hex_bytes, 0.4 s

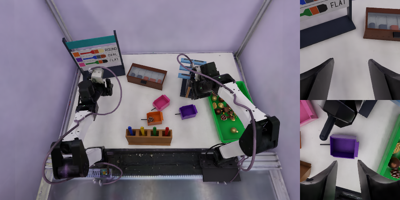R 224 806 465, -22 88 41, 95 10 29, 36. L -263 779 536, 19 30 93, 98 0 -20, 64. Camera 973, -2 88 48, 100 3 0

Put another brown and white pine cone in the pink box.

831A3B82778575193E94280080080080080080043B
